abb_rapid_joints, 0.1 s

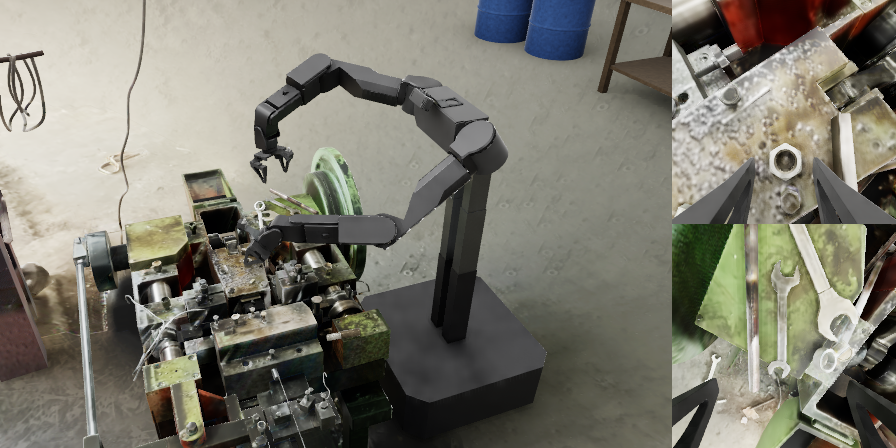R joints -98 38 115 -68 -1 74 -22, 504 -285 124, -8 15 -99, 86 52 0, 99. L joints 54 0 -46 41 35 -4 -46, 662 3 5, 54 -33 -77, -52 -86 0, 45. Camera 871 1506 1155, -26 -78 -56, -95 32 0
T_ROB_R: MoveAbsJ [-98.1,38.2,114.9,-67.6,-1.5,73.7,-21.9], vmax, fine, tool0;
T_ROB_R: g_MoveTo 99.5;
T_ROB_L: MoveAbsJ [53.8,0.3,-46.2,41.0,34.9,-4.4,-46.2], vmax, fine, tool0;
T_ROB_L: g_MoveTo 45.1;

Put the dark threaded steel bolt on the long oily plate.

T_ROB_R: g_MoveTo 99.9;
T_ROB_L: MoveAbsJ [53.8,-3.4,-44.3,49.5,36.1,-2.6,-51.0], vmax, fine, tool0;
T_ROB_L: g_MoveTo 45.6;
